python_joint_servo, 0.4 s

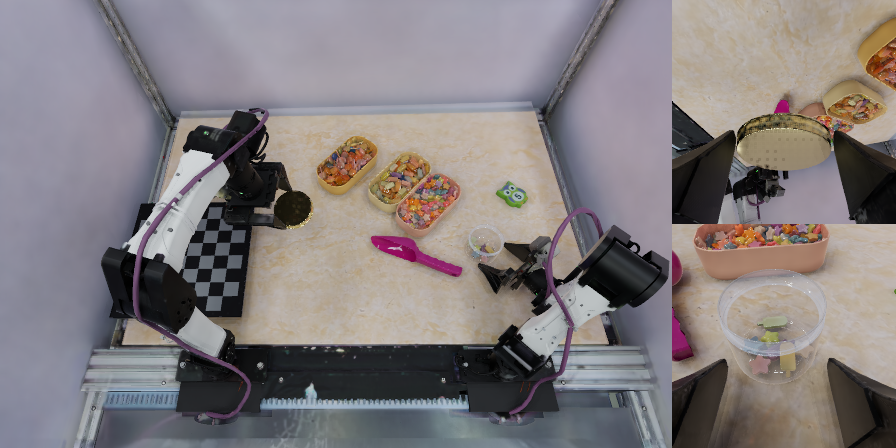R joints -48 107 8 60 -84 -38, 253 -334 30, 79 61 -7, 61 -79 0, 85. L joints -17 90 91 -81 5 -102, 288 167 213, 13 -14 -98, 98 -10 14, 83. Camera -171 20 953, 49 3 -87, 1 -100 -4
right.servo_j([-0.837, 1.859, 0.143, 1.053, -1.460, -0.660])
right.gripper.move(0.085)
left.servo_j([-0.299, 1.578, 1.589, -1.410, 0.086, -1.775])
left.gripper.move(0.083)

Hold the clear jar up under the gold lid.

right.servo_j([-0.813, 1.904, 0.145, 1.153, -1.451, -0.599])
right.gripper.move(0.086)
left.gripper.move(0.072)
